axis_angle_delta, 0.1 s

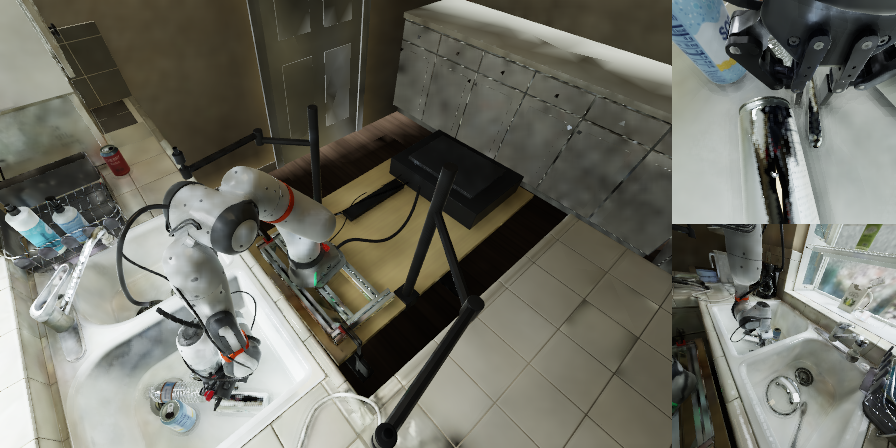R 437 115 -235, 10 6 -99, -80 -59 -12, 26. Camera 321 574 918, -41 -50 -77, -77 63 0

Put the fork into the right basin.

position: -0.1 0.0 -0.1; rotation: 0.51 0.86 -0.03 0.1; gripper: 0.0
